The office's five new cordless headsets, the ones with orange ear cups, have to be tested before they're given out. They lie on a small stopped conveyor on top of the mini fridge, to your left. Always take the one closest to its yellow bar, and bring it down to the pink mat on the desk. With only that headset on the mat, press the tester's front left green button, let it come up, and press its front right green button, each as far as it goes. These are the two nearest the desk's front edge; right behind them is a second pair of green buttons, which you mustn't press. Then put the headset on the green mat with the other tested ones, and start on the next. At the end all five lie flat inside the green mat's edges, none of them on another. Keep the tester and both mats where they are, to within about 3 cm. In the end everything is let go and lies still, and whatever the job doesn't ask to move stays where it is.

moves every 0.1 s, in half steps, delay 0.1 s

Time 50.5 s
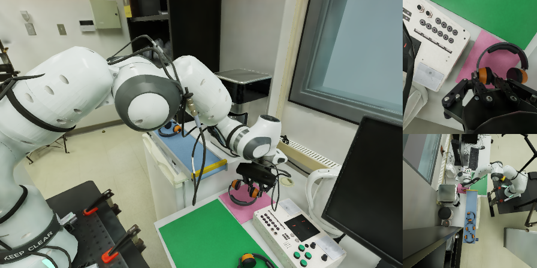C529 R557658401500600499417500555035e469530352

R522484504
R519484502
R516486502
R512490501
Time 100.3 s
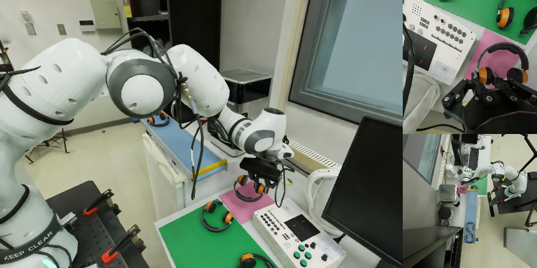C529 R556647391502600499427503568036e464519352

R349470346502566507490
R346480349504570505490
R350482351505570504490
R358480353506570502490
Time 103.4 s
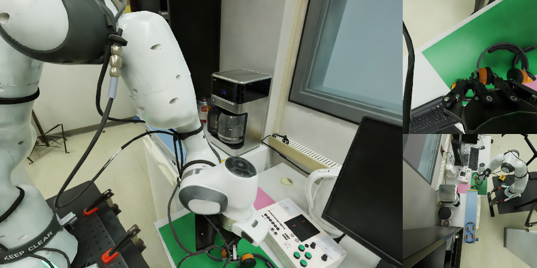C529 R520656336500600501494499600036e456499334

R502574497
R508570499
R516552502
R519534502
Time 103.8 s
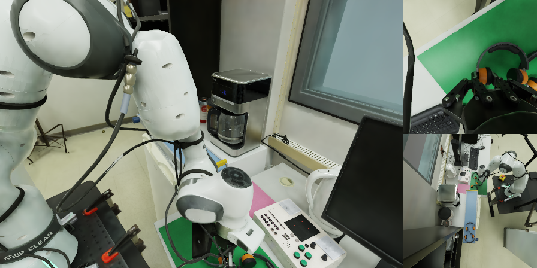C529 R518665336499600499494500600036e459503335

R519522502
R519514502
R516514502
R514514501
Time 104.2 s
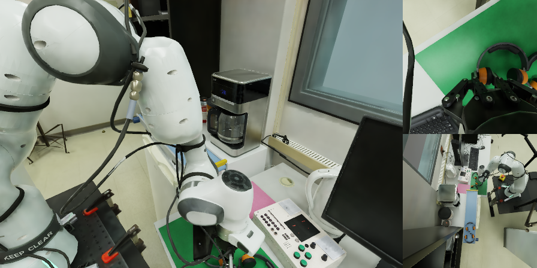C529 R519665336499600499494501600036e461505335

R512512501501500498515
R507510500501500498515
R506500499500500500515
R501490498500500500509
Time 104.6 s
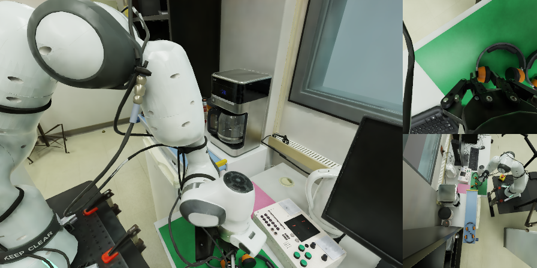C529 R521666336500600500494500600050e461506335

R498458499
R494430498
R483380512500502503500
R468340526499504504500
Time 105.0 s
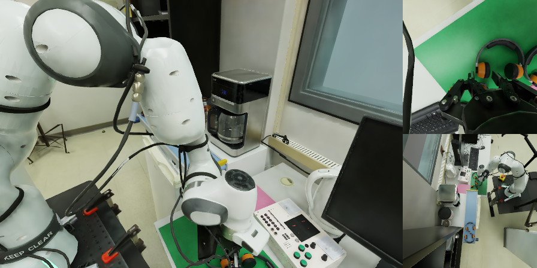C529 R524662336502600501495500600050e458502335

R440314562499512504500
R415304594498520506500
R392308617498524506500
R383316622496526505500
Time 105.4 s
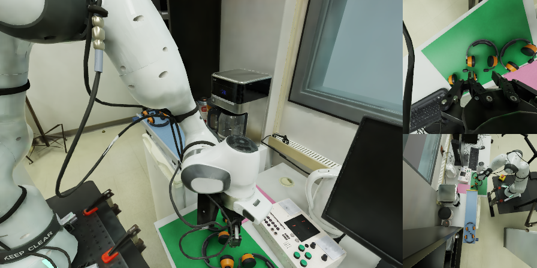C529 R520634352502600502504498600050e440487336

R379332621496528505500
R377344620496530505500
R372376626495530504500
R369402637495530504500
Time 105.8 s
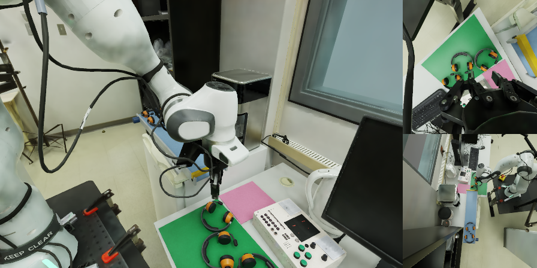C529 R509614371501600503516497599050e423478336

R365440646493528502500
R366468651492528504500
R368488651492528504500
R374496650492530504500
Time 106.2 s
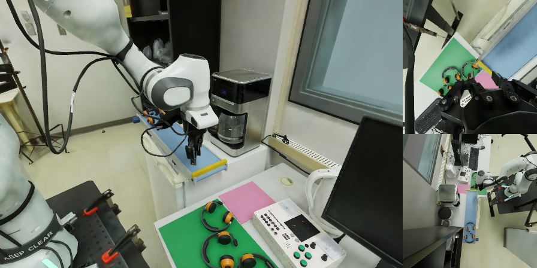C529 R491606398501600504529496596050e413475336

R383498652492530501500
R391500658492530501500
R395504662490530503500
R399506664490530503500
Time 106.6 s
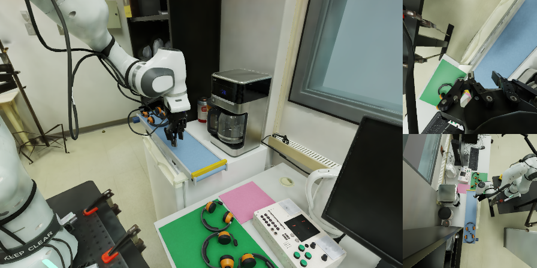C529 R470605428500600505544496590050e412476344

R402508667489530501500
R405510669489530501500
R407510670488530499500
R408512672488530499500
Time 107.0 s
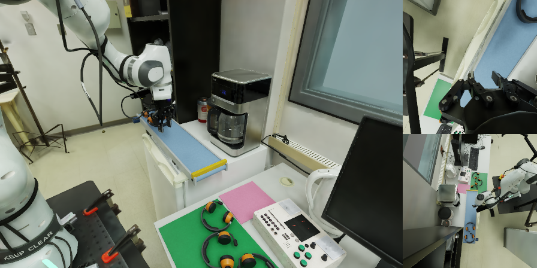C529 R456604451499600505554497584050e413480354

R409512674488530499500
R410512676488532499500
R412514677490530497500
R416514678490530497500
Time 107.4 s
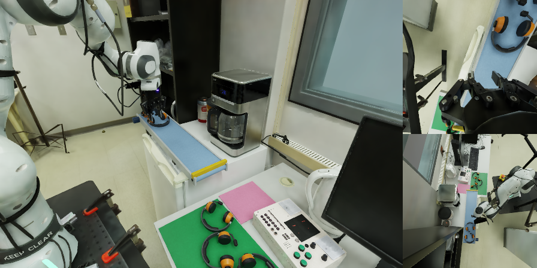C529 R437604481497600504567499574050e414490370

R428526659489524494500
R440538640490520493500
R463544603490514493500
R479544573492508491500
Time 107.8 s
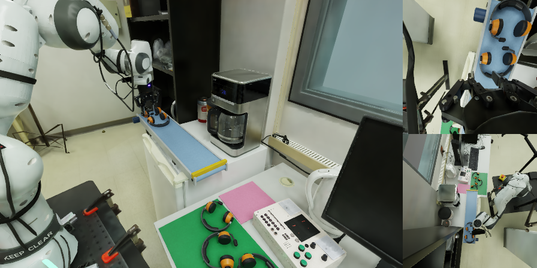C529 R426607499496600504573501569050e414500382

R498532542492506491500
R508516519493504490500
R512506504491504488500
R514498495491502488500
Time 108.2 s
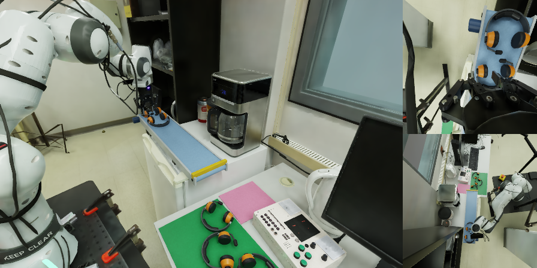C529 R424611505495600504574501568050e413507389

R510498493491502488500
R509500492493502490500
R506502492493502492500
R502504494496500495500
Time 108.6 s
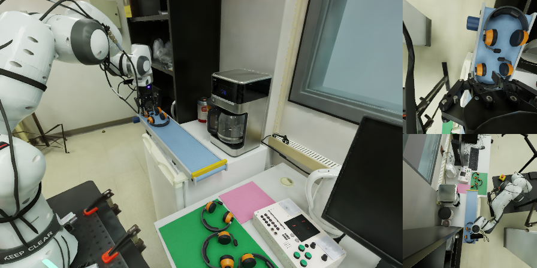C529 R425610505499600501574500567050e413508389

R502502497
hold
hold
hold
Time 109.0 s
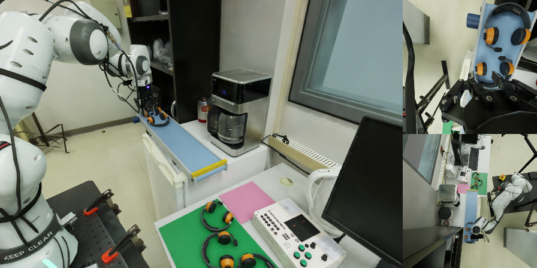C529 R426611504500600500574500567050e412509390

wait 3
R498518499499502502500
R497536500
R497556500
R498570503502504501500
R500566507
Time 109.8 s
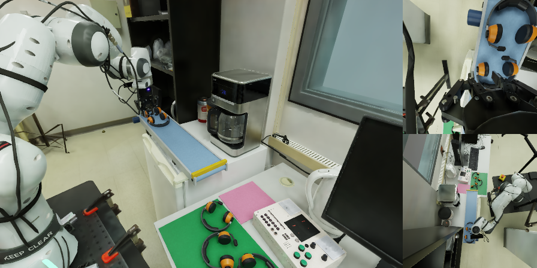C529 R425618503500600498575502567050e412511391

R500558510
R501536508
R500518507
R498504509
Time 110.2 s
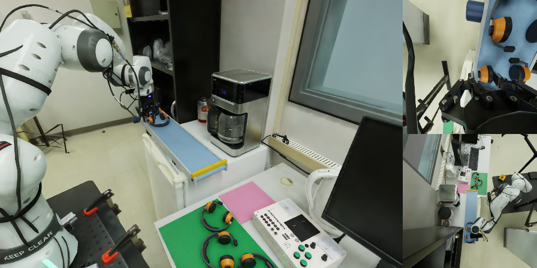C529 R426624503499600498575502566050e413513393

R498500509
R498500509
R500500507
R501500506503500500460
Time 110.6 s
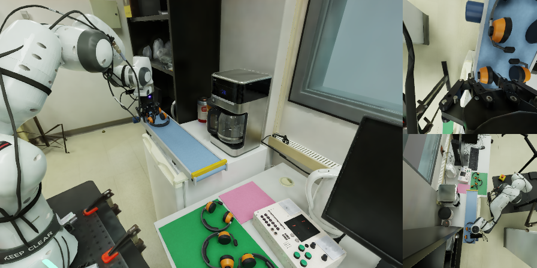C529 R425623504500600499575501566049e413514393

R499500502501500498460
R498500499500500500460
R500498497500500500463
R500492497500500500465
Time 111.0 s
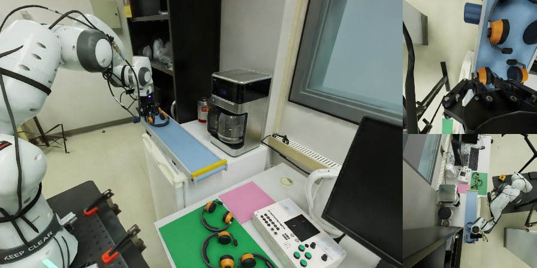C529 R426623505500600500575500566035e412513393

R500484497500500500465
R500454497500500500465
R501422496
R529398462500488500490
R560386425497476500490
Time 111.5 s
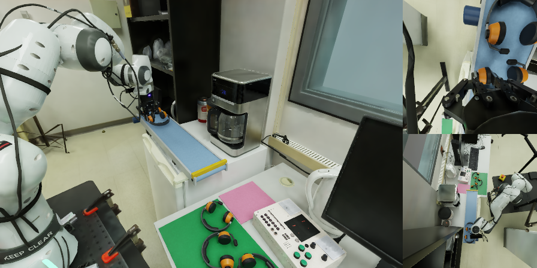C529 R426619506501600501575498566035e413510391

R598408373496454502490
R625436334495440504490
R636462310495432504490
R630476305498428506490
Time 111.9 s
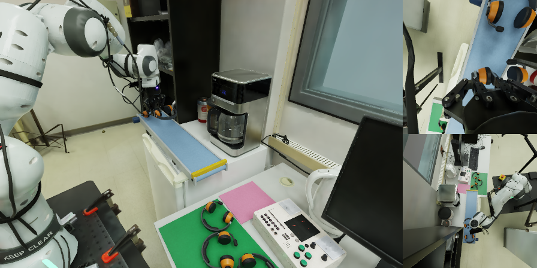C529 R445609490503600500558499582035e417500381

R619480306500424507490
R611478310501424506490
R609474316502424507490
R608474321502424507490
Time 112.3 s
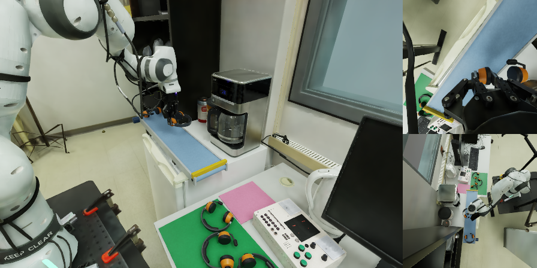C529 R468609464502600498525501597035e423490367

R610474325504424505490
R612474329504424505490
R614476333504424505490
R616476337504424505490
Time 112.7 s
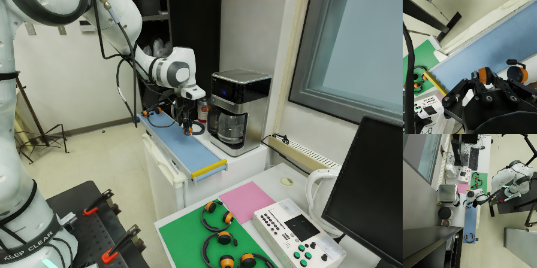C529 R492608435501600498485503599035e427485355

R622478344505424504490
R628480351505422504490
R639482362505422504490
R646484373505424504490
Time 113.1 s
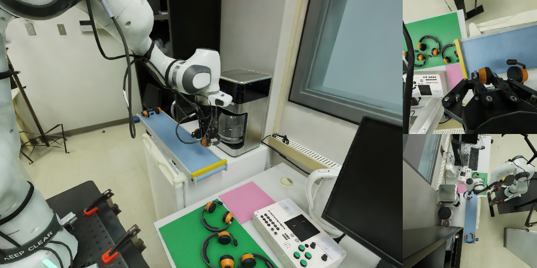C529 R513606411502600497450503587035e432484348

R659486388505424504490
R670490401505424506490
R676498409502424507490
R686502413501424508490
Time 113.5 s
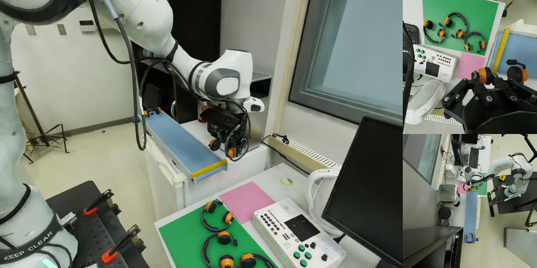C529 R534605394503600498426503567035e439488344

R662544453502436507490
R639582491502448507490
R589616538502466507490
R552630567502478507490
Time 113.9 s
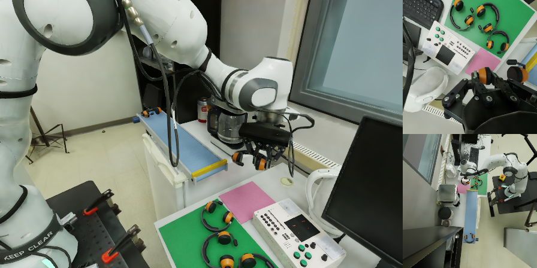C529 R555613387502600499411502546035e452499344

R530606569501486506490
R522574560502490501490
R522534537501492498490
R523504520
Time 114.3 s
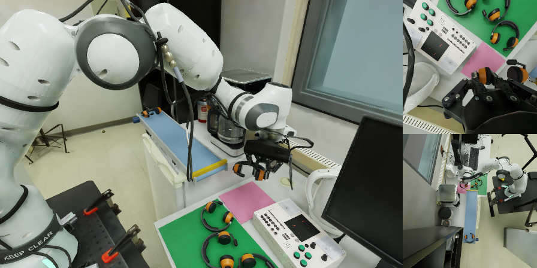C529 R556630395499600500409499542035e460510349

R520488507
R516484502
R512486501
R509490502
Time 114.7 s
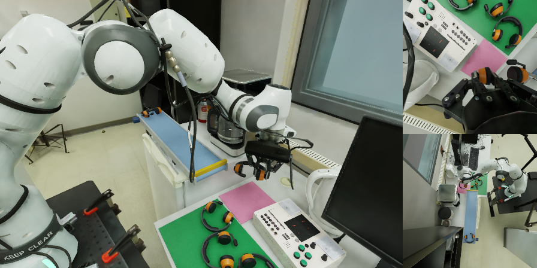C529 R558629396501600500409501541035e461511350

R507492500
R503496500
hold
hold
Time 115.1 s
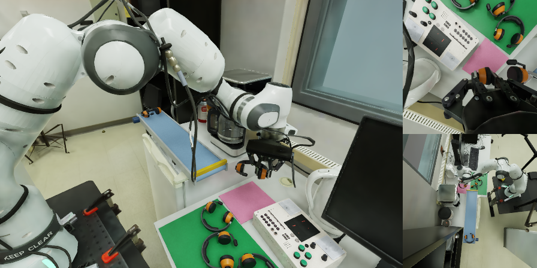C529 R559628396501600500409501541035e461512349

hold
hold
hold
hold
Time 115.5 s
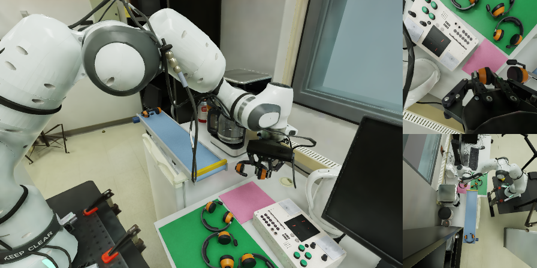C529 R558629396500600500408500540035e462512349

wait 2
R500518503
R499538504
R500578507
R503612512
R508634516
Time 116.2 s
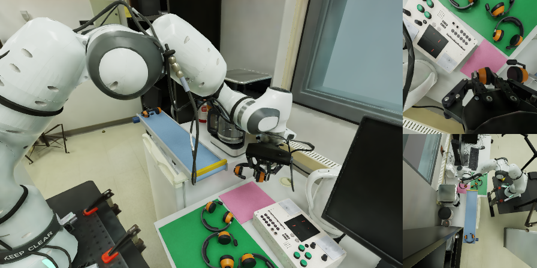C529 R557638396498600500408498540035e464518350

R511646519
R514628518
R516606515
R519584512499502494490
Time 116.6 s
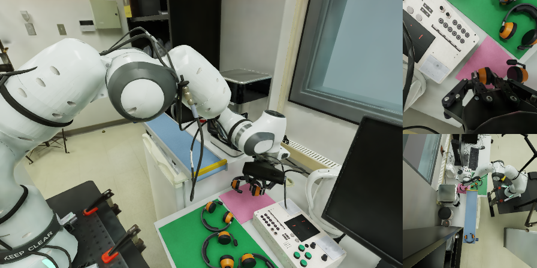C529 R556656397497600500408497540035e468527352

R518570509499504494490
R518556509498502493490
R517548508499502492490
R515532507499502492490
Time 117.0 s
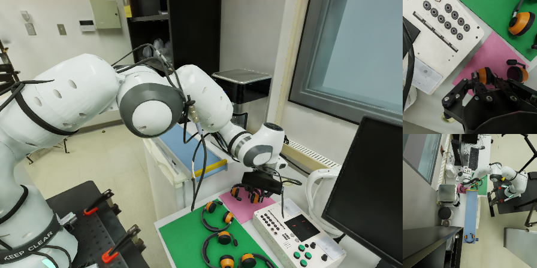C529 R556665398497600501408497540035e470535353

R514518505498502493490
R513506503498502493490
R513500503498502493490
R510498503498502493524
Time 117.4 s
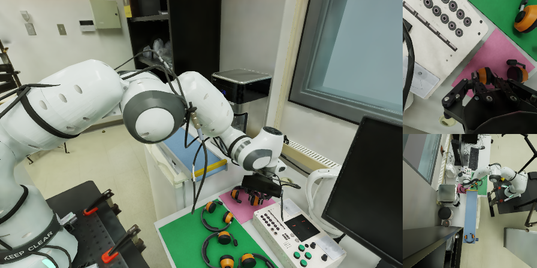C529 R557668399497600501408497540035e471537353

R509500502498502493524
R506494502496502495524
R502490501498502496523
R497464498498502499514
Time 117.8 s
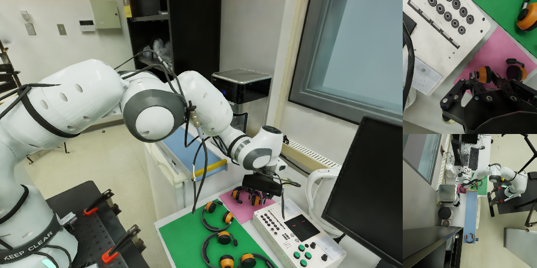C529 R558667399500600500408500540054e470537354

R494440495500502500505
R490398487
R480366480
R462378431498522506500
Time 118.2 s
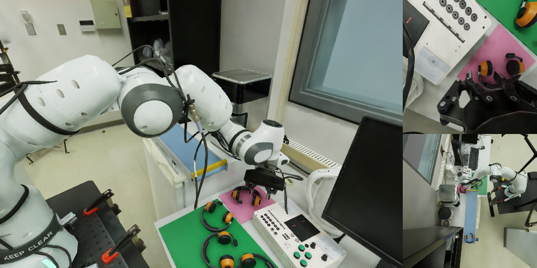C529 R562658401503600501408502539059e469531353

R449402385498540506500
R440444345500558507500
R435476326503568510500
R434494323505572506460
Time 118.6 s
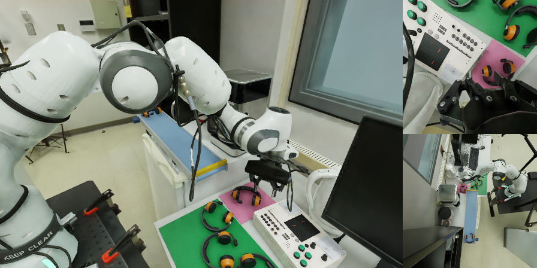C529 R560646383502600498419503558059e466519348

R435500329506574505460
R446498340506574502460
R458494349506572502460
R488492372506554502464
